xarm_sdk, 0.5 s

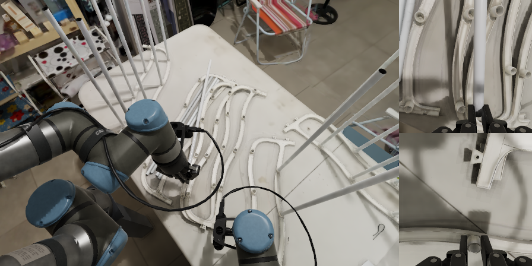R 353 -80 29, 10 -10 -99, 74 67 0, 18. L 304 170 113, 7 -24 -97, 64 -73 23, 11. Camera 235 -2 774, 28 36 -89, 78 -63 -1
right.set_servo_cartesian([353.1, -80.3, 28.6, 179.9, 8.1, 132.4])
right.set_gripper_position(173)
left.set_servo_cartesian([303.7, 169.9, 113.4, 166.7, 6.1, 39.9])
left.set_gripper_position(106)

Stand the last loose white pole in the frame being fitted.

right.set_servo_cartesian([353.2, -80.5, 28.5, 179.9, 8.1, 132.4])
right.set_gripper_position(4)
left.set_servo_cartesian([382.9, 61.7, 205.2, 150.6, 13.7, 56.3])
left.set_gripper_position(0)
